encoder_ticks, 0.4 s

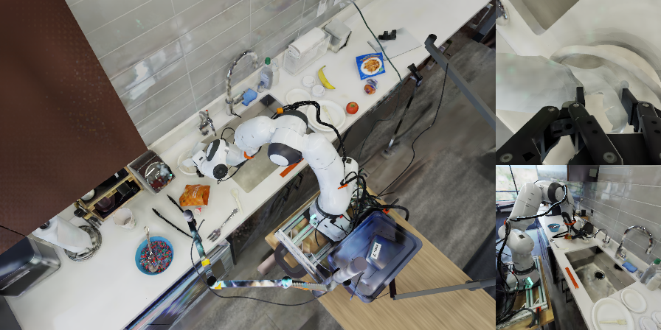R joints 27 34 1 -111 -105 160 70, 615 320 234, 68 -1 -73, -60 56 -56, 41. Camera -145 622 1713, 34 -30 -89, -65 -76 0
2352,2438,2064,789,849,3865,2841,41

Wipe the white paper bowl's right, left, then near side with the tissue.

2350,2434,2063,784,825,3877,2860,4
